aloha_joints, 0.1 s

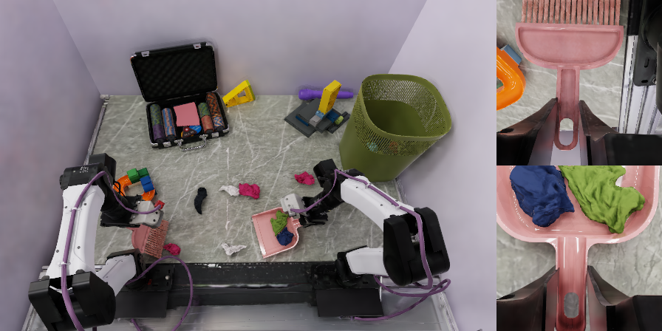R joints 16 75 38 -52 -33 -88, 161 -193 50, -13 54 -83, 97 24 0, 26. L joints 10 58 52 -87 11 107, 129 327 142, -1 -20 -98, -99 12 -2, 21. Camera -180 9 947, 52 -3 -85, -2 -100 3
[0.178, 1.017, 0.915, -1.516, 0.195, 1.870, 0.24, 0.271, 1.307, 0.656, -0.907, -0.581, -1.535, 0.30]

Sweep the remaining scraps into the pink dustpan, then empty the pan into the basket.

[0.144, 1.027, 0.841, -1.487, 0.359, 1.831, 0.00, 0.272, 1.307, 0.656, -0.906, -0.581, -1.535, 0.00]
